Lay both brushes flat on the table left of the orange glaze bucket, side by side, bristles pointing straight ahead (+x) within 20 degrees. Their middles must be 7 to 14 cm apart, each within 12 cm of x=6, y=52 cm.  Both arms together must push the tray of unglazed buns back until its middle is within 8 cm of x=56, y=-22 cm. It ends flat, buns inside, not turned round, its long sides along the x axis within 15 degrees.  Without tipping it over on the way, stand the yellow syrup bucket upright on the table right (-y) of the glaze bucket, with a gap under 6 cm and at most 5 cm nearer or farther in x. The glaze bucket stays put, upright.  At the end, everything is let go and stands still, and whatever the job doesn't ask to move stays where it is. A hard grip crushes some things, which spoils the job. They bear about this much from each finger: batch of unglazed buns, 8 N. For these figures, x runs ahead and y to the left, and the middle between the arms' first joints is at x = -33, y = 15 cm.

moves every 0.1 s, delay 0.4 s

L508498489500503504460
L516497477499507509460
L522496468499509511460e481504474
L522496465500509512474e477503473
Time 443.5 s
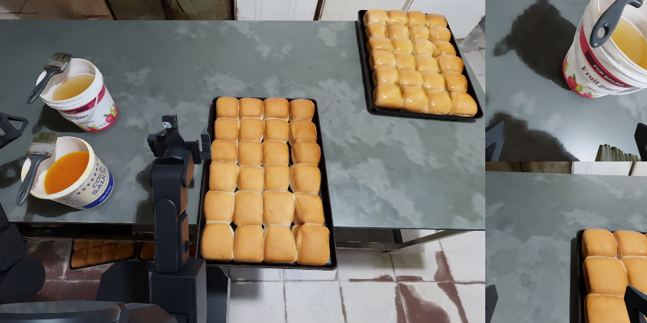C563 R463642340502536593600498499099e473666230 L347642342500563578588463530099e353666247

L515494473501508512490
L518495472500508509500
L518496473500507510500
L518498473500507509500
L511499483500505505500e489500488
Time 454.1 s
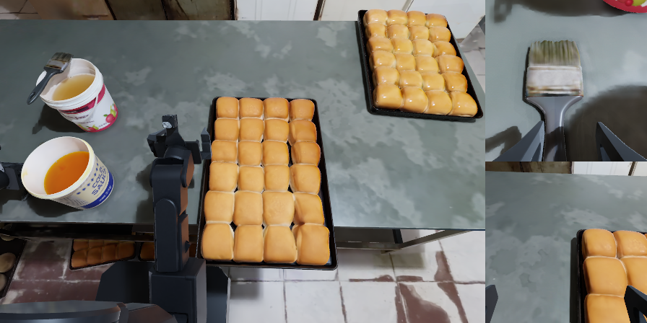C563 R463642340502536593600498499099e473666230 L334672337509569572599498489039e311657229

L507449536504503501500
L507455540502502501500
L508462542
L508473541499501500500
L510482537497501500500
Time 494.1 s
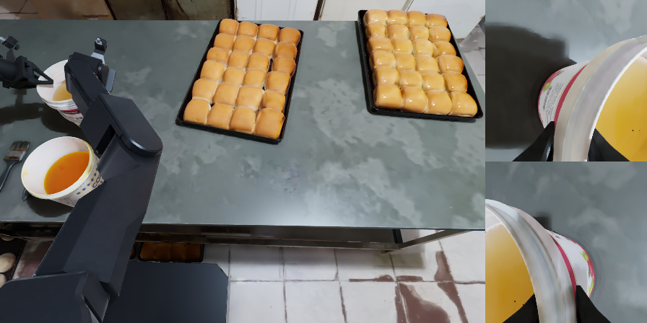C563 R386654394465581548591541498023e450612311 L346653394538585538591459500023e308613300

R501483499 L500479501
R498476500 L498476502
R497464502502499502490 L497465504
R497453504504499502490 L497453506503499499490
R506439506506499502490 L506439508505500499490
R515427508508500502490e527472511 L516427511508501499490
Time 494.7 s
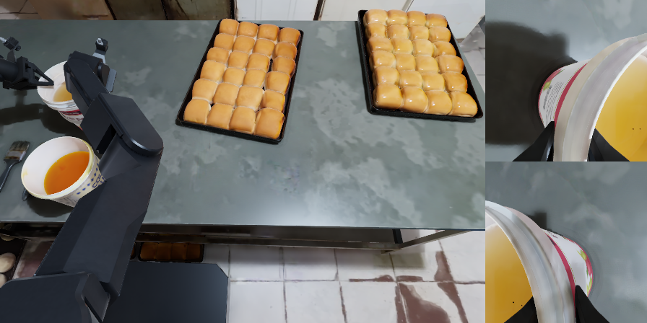C563 R388654392467583545592539495021e451612312 L347653392537586535591460501023e308613300

R526430509510500503490e537477508 L527430512510502499490
R534441508511500502490 L535442511510502499490
R533458504508501502490 L534459508508502499490e507483512
R533469500506501502490 L533470505506502499490e508485511
R531472499506501503490 L531471504505502500490
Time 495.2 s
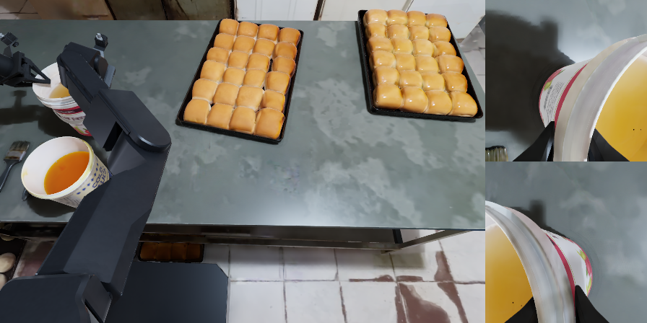C563 R393643389468585541592539492021e458610312 L352643389537588531592460502023e309610301

R531469501507501503490 L532468505506502499490
R534468501508502503490 L533467506507502498490
R534468500508502503490 L535467505507502498490
R532469500507502503490 L533468505506502498490
R534469498507502503490 L533469503506502498490e512485512
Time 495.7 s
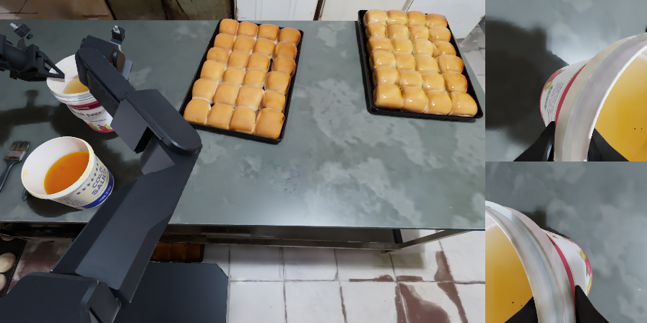C563 R410641385469585542592538490021e473610310 L369641387538587530592460499022e314608305

R534469496507502503490 L533468501506502499490e512485512
R531468495507502503490 L532467500506502499490
R531467493508503503490e528502486 L531466499507502498490
R532468490508503503490e529503484 L532467496507502498490
R529471488507503503490 L530470494506503498490
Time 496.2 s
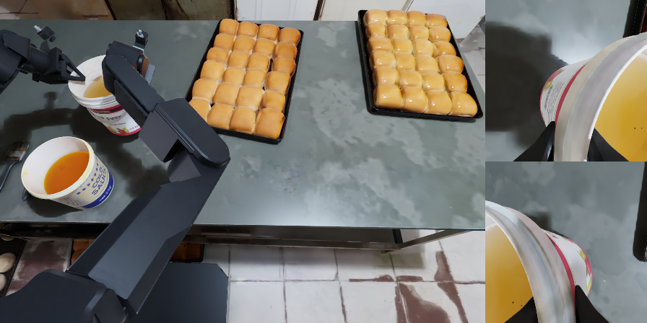C563 R425641380471585544592538487021e487613304 L385641383539587529592460496022e321609308

R529472484507503502490 L527472491505503498490
R528471481507503502490 L526472487506502498490e505490506
R526471481507502502490 L526471486506502497490e504489506
R523472478507503502490 L523471484506503498490
R520470476508503502490 L521469483506504498490
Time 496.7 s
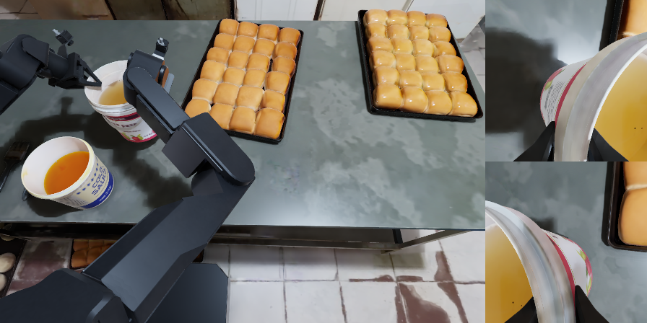C563 R439640372472585545591538484021e499616296 L399639376540587527592461491022e327610310

R519472476508503502490 L520471481506504497490
R518474474508503501490 L516474480506503497490
R515475471507503501490 L514476478506502497490
R514475472507502501490 L513475478506502497490
R512476472508502501490 L511476477506503497490e497491503
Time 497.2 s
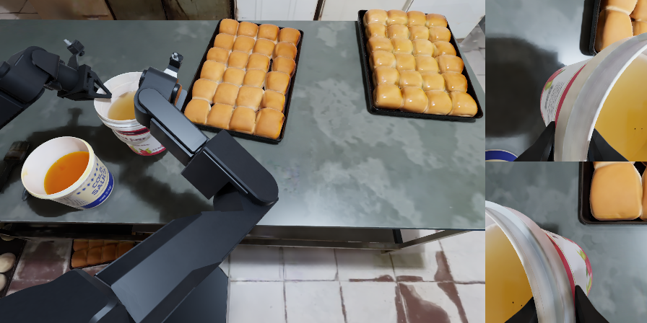C563 R449639356475585547590538479021e510617286 L409638362542587525591461487022e329611311

R511478470507503501490 L510478476506503498490e496490503
R508479470507502502490 L508478476505503498490
R505483473508502501490 L505483477506503498490
R504490472508501501490 L504490476506502498490
R502495473507500501490 L502495475504502498490
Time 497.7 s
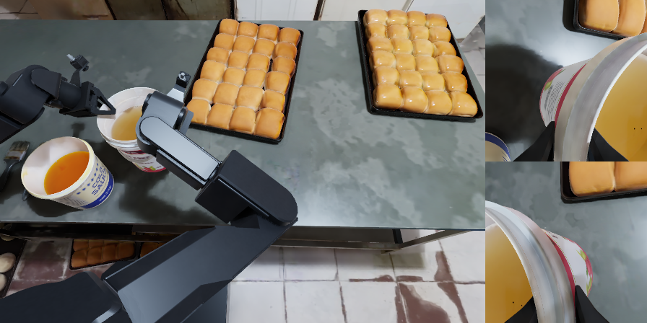C563 R454639340477585547589538475021e517619279 L414639349543587524590460484023e329613310

R500502476506500501490 L500502477504501498490
R499503481507500501490 L498503482505500497490
R498503483506500501490 L497503485505501497490
R499496490505500502490 L498497492504501498490
R498494499507500502490 L498494501505500498490
